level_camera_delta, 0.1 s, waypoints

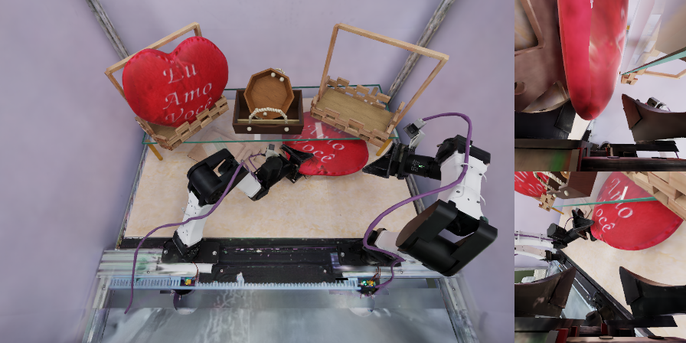R 346 647 360, -69 47 55, 70 63 33, 88. L 162 781 463, 72 23 66, 15 -97 18, 88. Camera 863, -3 88 48, 100 4 0

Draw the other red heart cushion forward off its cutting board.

R499500500501500500501 L504515513501502504501
